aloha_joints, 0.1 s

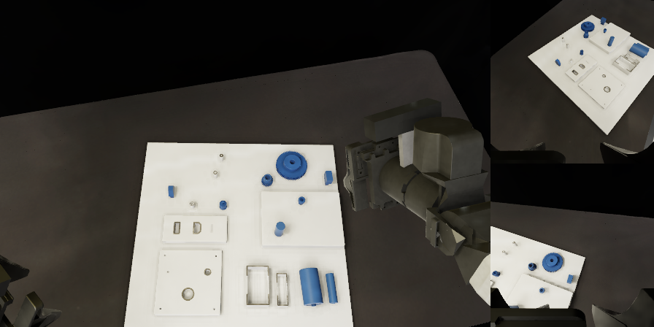R joints -1 75 57 -23 -4 -5, 358 -248 159, 75 6 -66, 9 -100 1, 59. L joints 18 85 73 -66 45 71, 298 252 170, 38 -62 -69, -86 -52 0, 74. Camera 141 20 744, 44 -14 -89, -25 -97 3
[0.317, 1.476, 1.281, -1.148, 0.791, 1.247, 1.00, -0.023, 1.310, 0.995, -0.404, -0.078, -0.079, 0.79]

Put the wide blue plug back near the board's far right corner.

[0.317, 1.476, 1.281, -1.148, 0.791, 1.247, 1.00, -0.075, 1.230, 0.973, -0.538, -0.226, -0.228, 0.87]
